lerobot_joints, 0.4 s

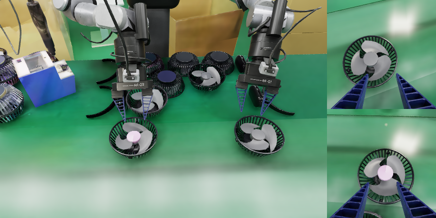R joints -40 -19 40 -92 -1 70 -39, 516 -64 86, 72 6 -69, 8 -100 0, 57. L joints -15 36 -1 -95 42 54 99, 504 296 87, 69 -21 -69, -29 -96 1, 58. Camera 983 5 610, -69 3 -72, 4 100 0
{"right_j1.pos": -39.7, "right_j2.pos": -18.9, "right_j3.pos": 40.4, "right_j4.pos": -91.5, "right_j5.pos": -0.9, "right_j6.pos": 70.1, "right_j7.pos": -39.2, "right_grip.pos": 55, "left_j1.pos": -15.3, "left_j2.pos": 35.7, "left_j3.pos": -0.9, "left_j4.pos": -94.6, "left_j5.pos": 41.9, "left_j6.pos": 54.3, "left_j7.pos": 99.1, "left_grip.pos": 56}

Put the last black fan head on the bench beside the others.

{"right_j1.pos": -42.0, "right_j2.pos": -19.2, "right_j3.pos": 40.6, "right_j4.pos": -87.4, "right_j5.pos": -2.3, "right_j6.pos": 67.6, "right_j7.pos": -38.3, "right_grip.pos": 56, "left_j1.pos": -21.1, "left_j2.pos": 35.6, "left_j3.pos": -1.6, "left_j4.pos": -85.7, "left_j5.pos": 42.7, "left_j6.pos": 52.3, "left_j7.pos": 101.2, "left_grip.pos": 57}
